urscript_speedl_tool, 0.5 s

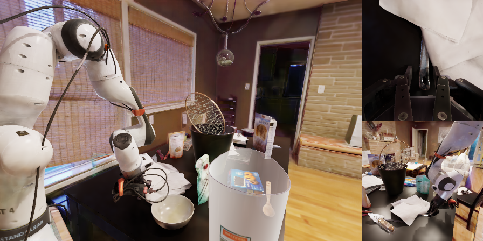R -188 511 757, 5 90 42, 99 0 -11, 39. Camera 531, 0 20 98, 100 -2 0

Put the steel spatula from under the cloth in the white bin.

speedl(in_tool([0.001, 0.001, 0.001, 0.00, 0.00, 0.00]), a=5)
rq_move(142)
